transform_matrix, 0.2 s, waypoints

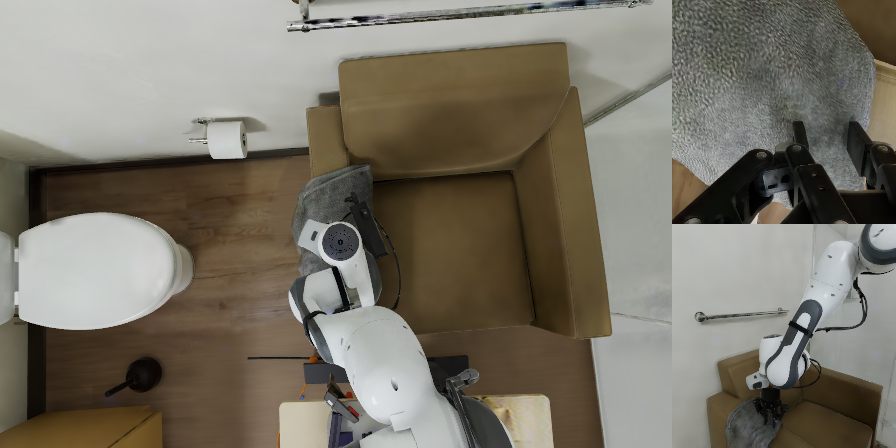R 520 145 -38, 1 0 -100, -94 -34 -1, 33. Camera 464 159 1105, 11 -1 -99, -5 -100 1
matrix: 0.340 -0.940 0.007 0.520 -0.940 -0.340 0.001 0.145 0.001 -0.007 -1.000 -0.038; gripper: 0.033

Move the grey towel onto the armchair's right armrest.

matrix: 0.340 -0.940 0.007 0.519 -0.940 -0.340 0.001 0.145 0.001 -0.007 -1.000 -0.040; gripper: 0.000
